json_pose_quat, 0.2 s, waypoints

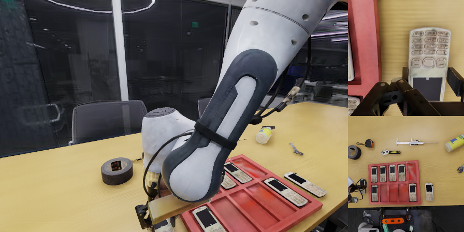R 404 335 21, -1 0 -100, -1 100 0, 55. Camera 67 458 473, 86 -40 -31, -42 -91 0
{"arm": {"position": [0.404, 0.335, 0.021], "rotation": [0.003, 0.004, -1.000, 0.000], "gripper": 0.055}}

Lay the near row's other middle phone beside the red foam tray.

{"arm": {"gripper": 0.045}}
